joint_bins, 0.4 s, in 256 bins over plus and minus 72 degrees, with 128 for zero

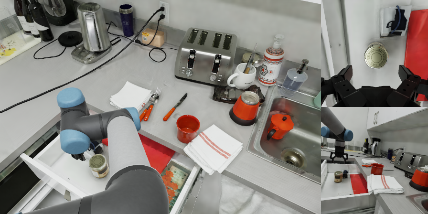R joints -181 -56 85 -119 -90 -43, 681 122 0, 0 0 -100, 67 -74 0, 85. Camera 153 6 754, 65 -20 -73, -29 -96 1

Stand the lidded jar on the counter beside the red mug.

128 129 129 125 128 128 255
